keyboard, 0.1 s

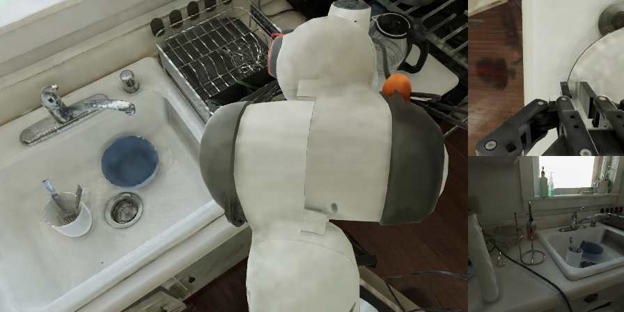R 243 776 466, 6 96 -26, -56 25 79, 14. Camera 816, 0 89 46, 100 0 0

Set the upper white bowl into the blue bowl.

> r8 x14
